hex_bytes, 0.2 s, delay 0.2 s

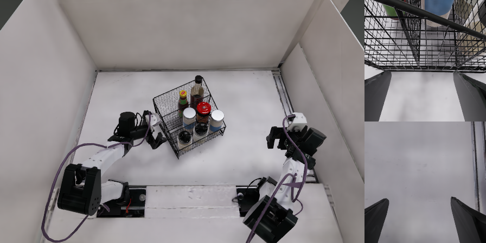R 417 807 379, -3 56 83, 100 0 3, 91. L -110 845 426, 79 42 44, 49 -1 -87, 92. Camera 940, -1 87 49, 100 1 0

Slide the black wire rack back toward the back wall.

80080080080080080001489B7FD82D7D287586C000
